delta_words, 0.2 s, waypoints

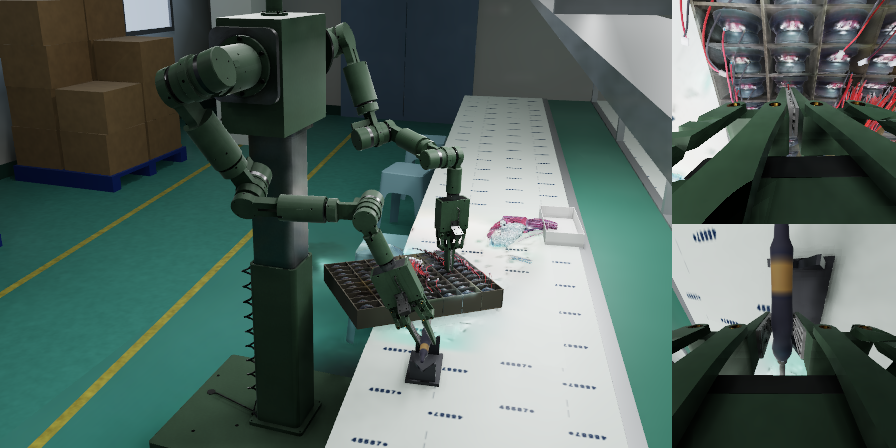R 215 819 1434, 44 90 3, -88 42 19, 25. L 342 824 1887, 0 100 0, -95 0 -32, 1. Base. Camera 898, 0 34 94, 100 0 0

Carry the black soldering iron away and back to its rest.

R right 1 down 6 away 1 tipaway 0 close 13 L right 0 close 1 B500500500
